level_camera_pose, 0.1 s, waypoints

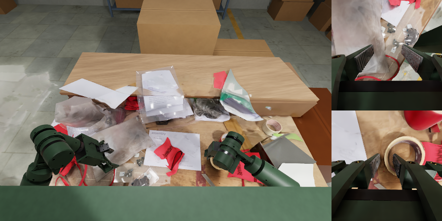R 250 823 285, 4 99 15, 97 0 -23, 33. L -231 706 239, 26 96 14, 47 0 -88, 68. Base. Head 0 54. Camera 849, 0 81 58, 100 -1 0
R562706321504599515597500477033 L442676310526596514547500412068 B500500500 E500500

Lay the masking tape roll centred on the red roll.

R562706321503599515597500477016 L442676310527595514546500411070 E500499
